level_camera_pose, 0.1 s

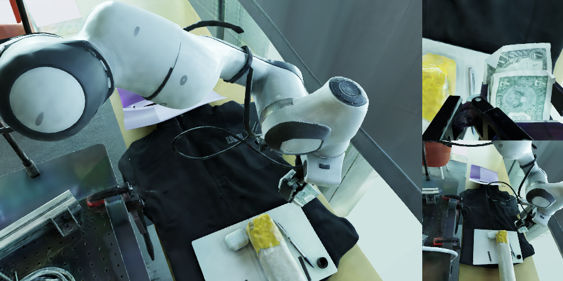R 215 754 397, -4 100 -1, 80 4 59, 71. Camera 862, 0 81 59, 100 0 0
R554688349496600499580504559071

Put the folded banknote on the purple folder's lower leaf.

R553688349495600498580505559049
